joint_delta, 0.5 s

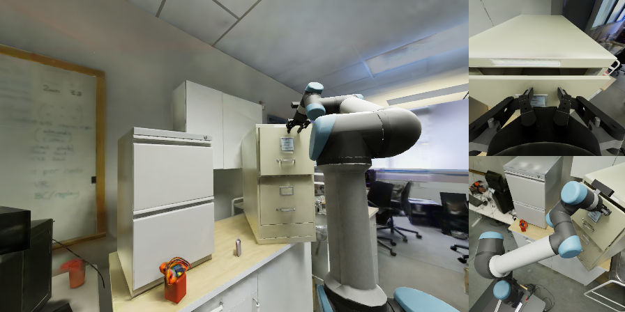R joints -233 -83 55 -115 -72 -13, 556 -389 717, 70 -43 -57, -52 -85 0, 55. Camera -33 511 543, 81 -59 3, -59 -81 -2

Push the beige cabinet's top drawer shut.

R511541453502492508501
